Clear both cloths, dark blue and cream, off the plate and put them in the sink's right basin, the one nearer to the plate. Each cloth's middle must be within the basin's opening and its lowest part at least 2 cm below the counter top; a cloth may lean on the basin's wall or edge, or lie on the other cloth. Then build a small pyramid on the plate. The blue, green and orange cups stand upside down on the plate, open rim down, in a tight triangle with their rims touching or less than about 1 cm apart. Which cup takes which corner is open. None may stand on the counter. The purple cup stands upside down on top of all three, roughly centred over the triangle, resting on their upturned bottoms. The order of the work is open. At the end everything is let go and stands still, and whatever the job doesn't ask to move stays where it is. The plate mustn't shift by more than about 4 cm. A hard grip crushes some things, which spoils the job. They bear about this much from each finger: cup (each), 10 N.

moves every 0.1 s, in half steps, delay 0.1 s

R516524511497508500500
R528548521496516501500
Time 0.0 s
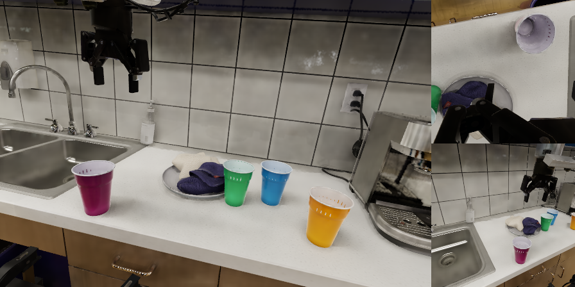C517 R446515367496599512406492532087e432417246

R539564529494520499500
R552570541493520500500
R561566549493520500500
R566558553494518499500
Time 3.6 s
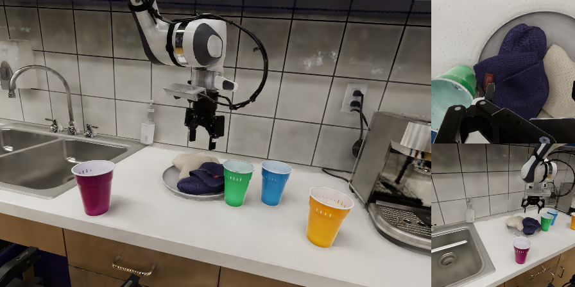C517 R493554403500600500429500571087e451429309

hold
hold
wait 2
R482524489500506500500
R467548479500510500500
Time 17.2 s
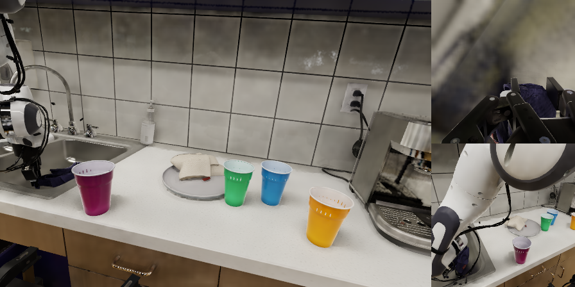C517 R345608422493598517452482586036e397473334

R493526510507502502490
R493524510505502504490
R493524510505502504490
R492518513505500504490
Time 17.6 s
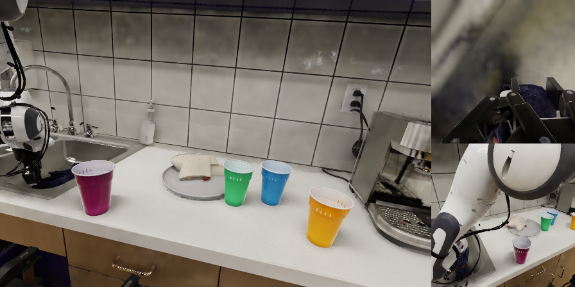C517 R345611422493598517452482586036e396475335

R492512513505500504490
R492506513505500504490
R494502512505500504490
R494502509505500504490
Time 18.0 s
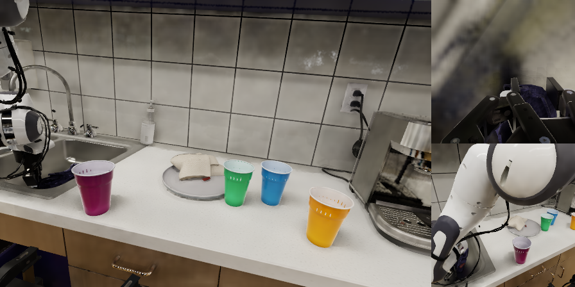C517 R344613423493598517452482586036e396477335

R494502509505500504490
R496502508
R496502505
hold
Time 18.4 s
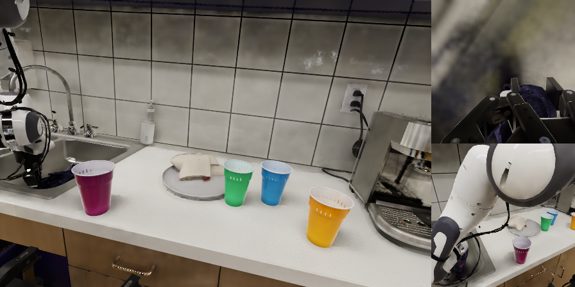C517 R344613423492598518453480586036e396477335

hold
hold
hold
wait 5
R500500500500500500540
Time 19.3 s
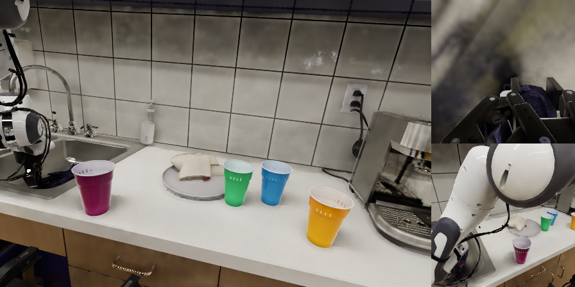C517 R344613424491598519453479586036e396478335

R500500500500500500540
R500500500500500500540
R500498500500500500540
R500498500500500500533
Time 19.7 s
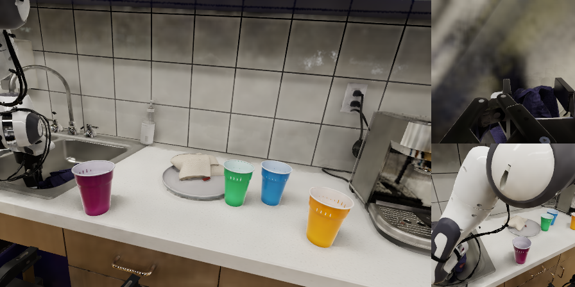C517 R344614424491598519453479586058e396478335

R500496500500500500524
R500498500500500500516
R500498500500500500506
hold
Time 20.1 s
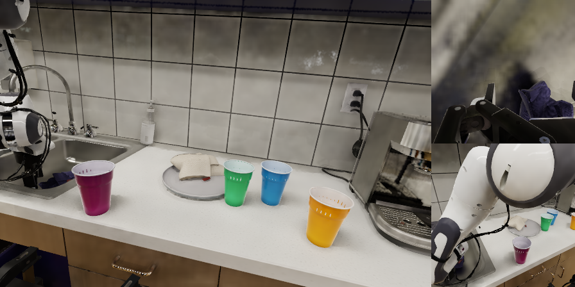C517 R344613424491598519453479586087e396478335

hold
hold
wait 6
R512454499
R520408500
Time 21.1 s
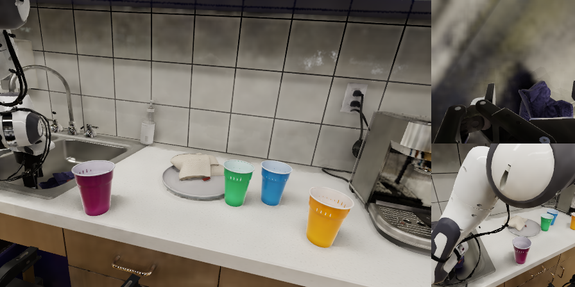C517 R344613424491598519453479586087e396478335

R547374500
R574356490
R603360478494498495500
R621372468491496494500
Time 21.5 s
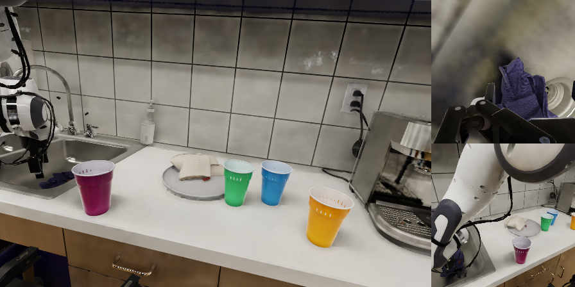C517 R348598430490597523455475586087e400468334

R630386461489496496500
R635398458486494495500
R621418455486494498500
R606432454486494498500
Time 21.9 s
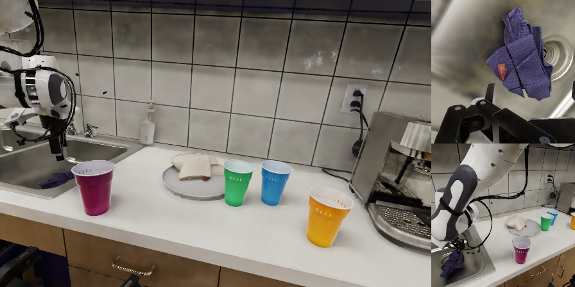C517 R367582432493597522455477586087e409453330

R591442455487494499500
R557460456488494501500
R554462458488496501500
R559462462488496501500
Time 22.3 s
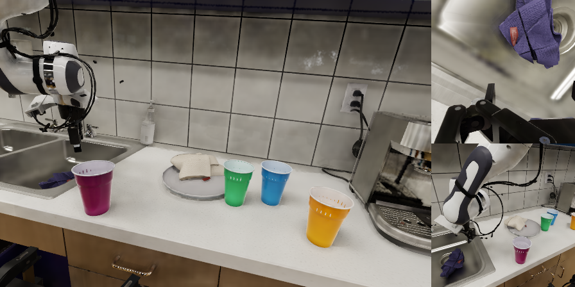C517 R381574432495598520454479586087e417446328

R571458465488496501500
R558466467490496503500
R562464467490496503500
R565464467490494503500
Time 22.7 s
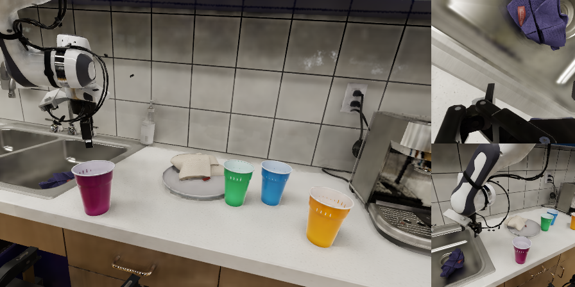C517 R392569432496598519454481587087e422442326

R572462467490494503500
R555468467490496503500
R558468467491496504500
R561470468491496504500
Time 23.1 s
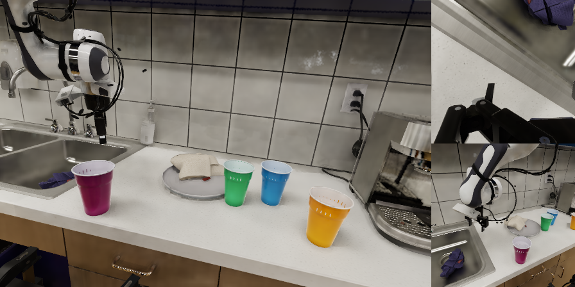C517 R403565433497598517454483587087e426439324

R571468468490494503500
R553474468491494504500
R556472468491496504500
R559472469491496504500
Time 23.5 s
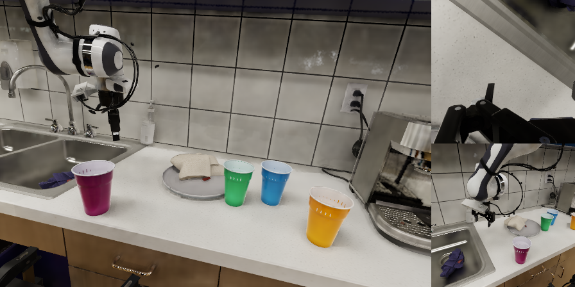C517 R415561433498599516454485587087e430437322

R569470472491496504500
R553474471491496504500
R557474473491494504500
R561474475491494504500
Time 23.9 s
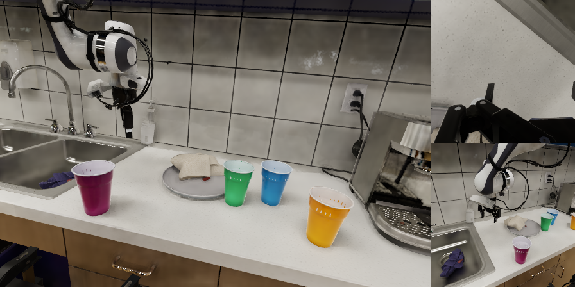C517 R426558433498599515454486588087e434436321

R572474479491494504500
R554478482491496504500
R557478486491496504500
R561476488491496504500
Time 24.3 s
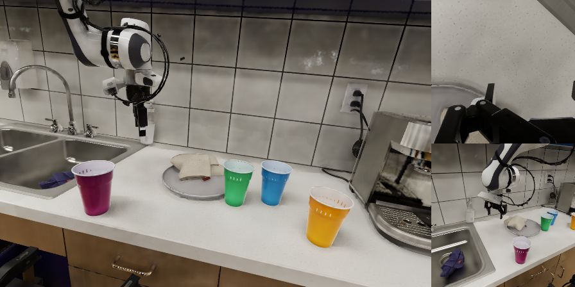C517 R437555432499599513454488588087e437435320

R570476491491496504500
R552480489494496505500
R556480491494496505500
R558482492492494506500
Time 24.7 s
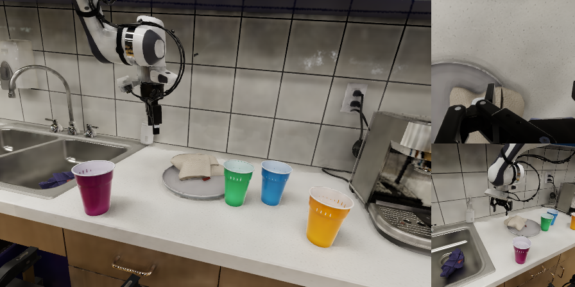C517 R449553433500599511454490588087e440435320

R570482493492494506500
R552486494492494506500
R555490497492496506500
R557494500492496506500
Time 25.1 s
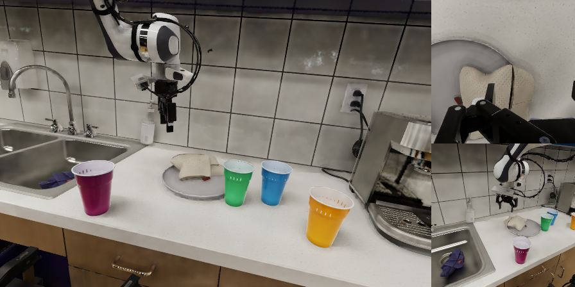C517 R460550432501600510454492588087e444435319

R570496503492494506500
R552500504493494508500
R556502506493494508500
R560504508492496506500
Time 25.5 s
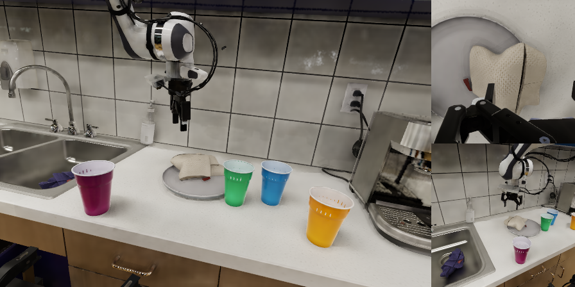C517 R472549433502600508454494588087e447436320

R563504508492496506500
R552506509492496506500
R543514508492494506500
R532518509492494506500
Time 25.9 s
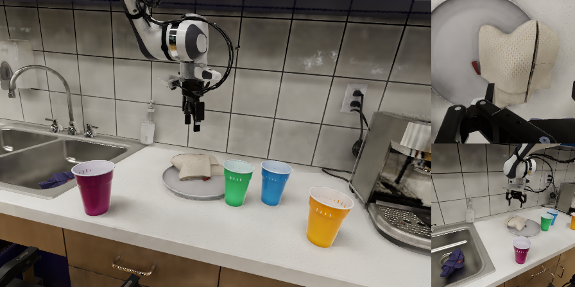C517 R483548433503600506454496589087e450439322

R525522507493494508500
R520520507493494508500
R516518505493494508500
R512514506493494508500
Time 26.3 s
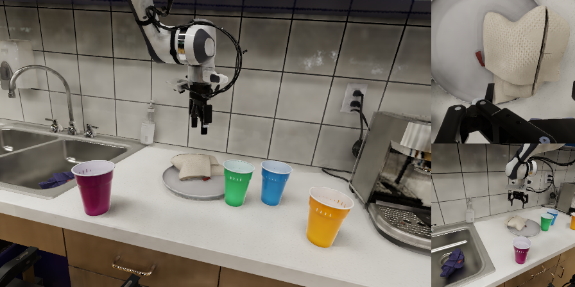C517 R488551434503600504454498589087e452442325

R508512504493494508500
R506510505495494506500
R507510502495494506500
R507510502495496506500
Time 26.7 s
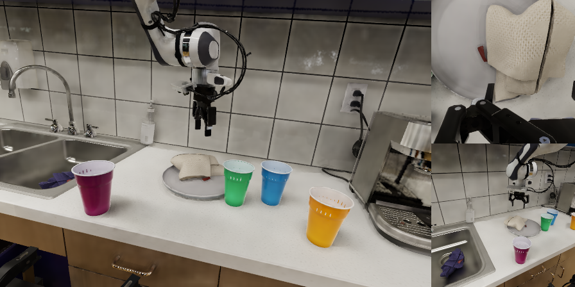C517 R491552434503600502454499589087e453444326

R501508502495496506500
R496506501495494506500
R491504502496494508500
R490502500496494508500
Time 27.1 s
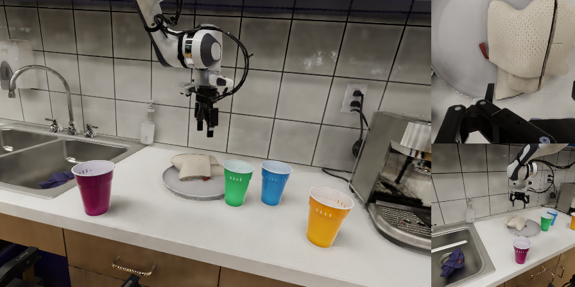C517 R493553434503600502454500589087e454445327

R490502500498494507500
R490502500498494507500
R490502500498496507500
R493502500
